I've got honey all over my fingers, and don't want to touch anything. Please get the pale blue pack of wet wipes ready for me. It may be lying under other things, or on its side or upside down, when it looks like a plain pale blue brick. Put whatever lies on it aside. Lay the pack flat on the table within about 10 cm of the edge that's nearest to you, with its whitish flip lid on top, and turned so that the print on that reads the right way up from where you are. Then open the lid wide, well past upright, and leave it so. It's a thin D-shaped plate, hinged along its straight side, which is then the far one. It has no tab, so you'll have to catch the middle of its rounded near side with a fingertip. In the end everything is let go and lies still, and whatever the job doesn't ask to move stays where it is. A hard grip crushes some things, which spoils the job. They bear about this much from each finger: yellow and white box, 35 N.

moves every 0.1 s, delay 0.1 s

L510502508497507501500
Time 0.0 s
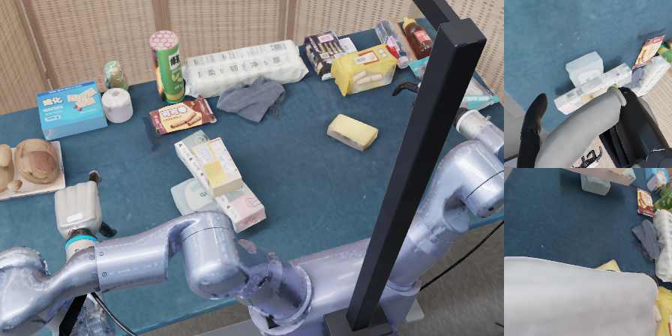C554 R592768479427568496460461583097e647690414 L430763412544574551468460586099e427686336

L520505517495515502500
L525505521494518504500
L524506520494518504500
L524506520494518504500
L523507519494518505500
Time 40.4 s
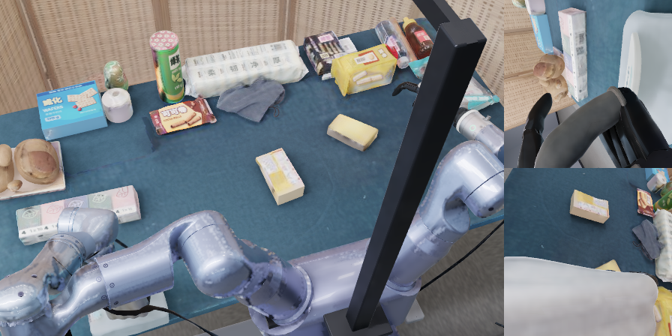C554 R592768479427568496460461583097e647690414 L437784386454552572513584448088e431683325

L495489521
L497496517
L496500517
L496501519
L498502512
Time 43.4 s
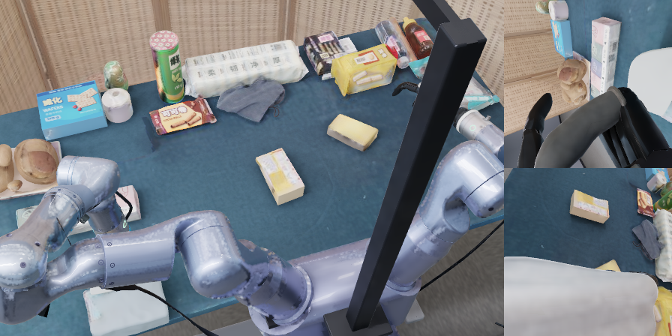C554 R592768479427568496460461583097e647690414 L440766397454552573514585448088e432671331

hold
hold
hold
hold
hold
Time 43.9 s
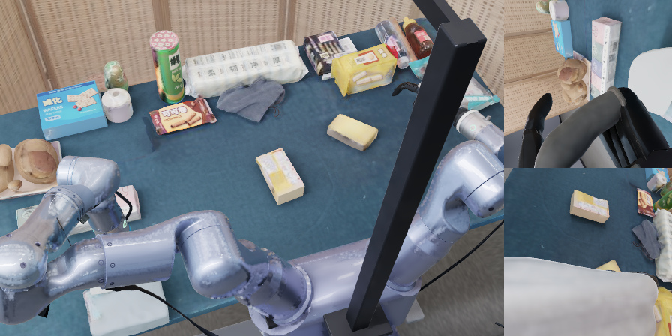C554 R592768479427568496460461583097e647690414 L440766397454551573513585449088e432671331

hold
hold
hold
hold
hold
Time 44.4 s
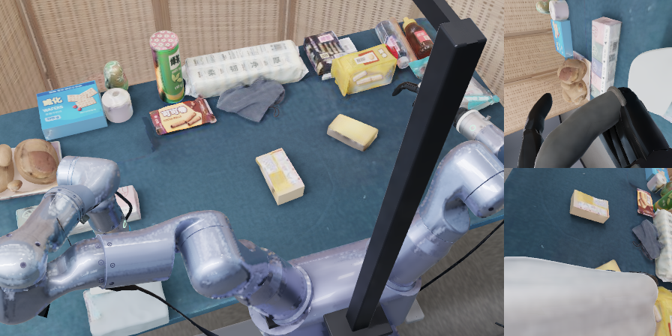C554 R592768479427568496460461583097e647690414 L440766397454551573513585449088e432671331

done
